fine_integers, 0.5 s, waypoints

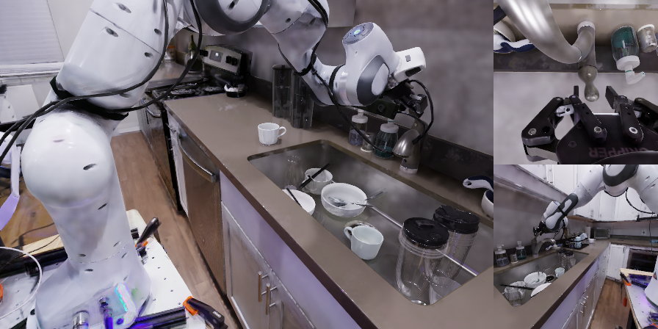R 859 -119 218, 75 -13 -65, 17 99 0, 50. Camera -16 -494 471, 52 72 -46, 81 -59 -2
85885,-11931,21848,1941,22675,-888,5012

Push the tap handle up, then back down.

86795,-12223,21410,1931,22698,-832,4978
